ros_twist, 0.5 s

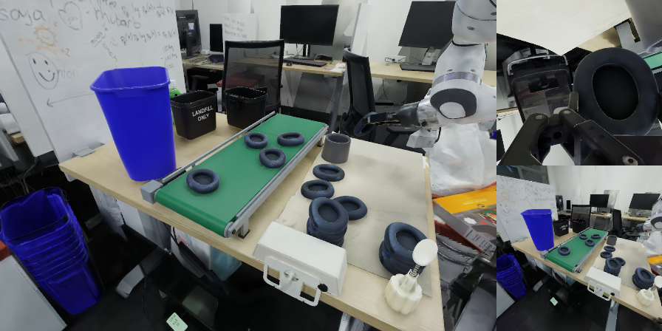R 656 -325 134, 89 9 -45, 3 97 26, 76. Camera 180 481 465, 72 -45 -53, -53 -85 0

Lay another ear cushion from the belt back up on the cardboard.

twist: {linear: {x: -0.015, y: -0.014, z: -0.067}, angular: {x: -0.24, y: -0.06, z: 0.13}}
gripper: {position: 0.055}
